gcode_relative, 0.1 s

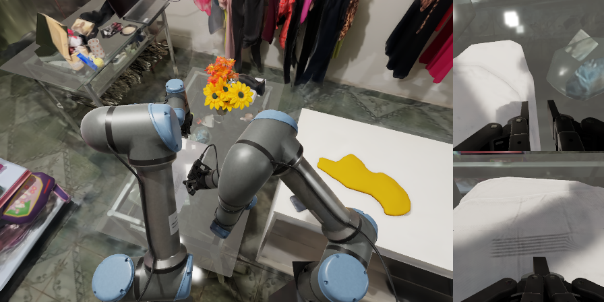R 414 191 31, 24 72 -65, 95 -32 0, 0. L 678 209 45, 0 0 -100, 93 -36 0, 21. Camera -95 -11 1031, 56 2 -83, 1 -100 -2

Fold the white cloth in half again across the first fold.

T1 G91 G1 X0.0 Y0.0 Z0.0 A0.0 B0.0 C0.0 S0.1
T2 G91 G1 X-0.3 Y0.2 Z-0.7 A0.0 B0.0 C0.0 S20.9
